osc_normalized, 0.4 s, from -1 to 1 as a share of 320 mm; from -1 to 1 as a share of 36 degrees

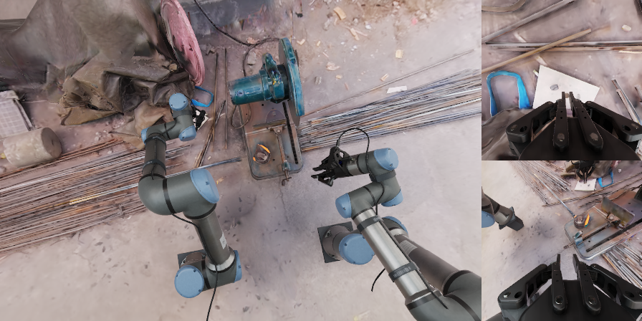R 322 -245 313, 4 58 -82, 86 -44 -27, 29. L 714 264 55, 0 0 -100, -87 50 -1, 11. Camera 252 84 1467, 15 -3 -99, -18 -98 0

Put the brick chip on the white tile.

[0.000, 0.000, 0.000, 0.000, 0.000, 0.000, 0.34, -0.002, -0.004, -0.015, 0.000, 0.000, 0.000, 1.00]
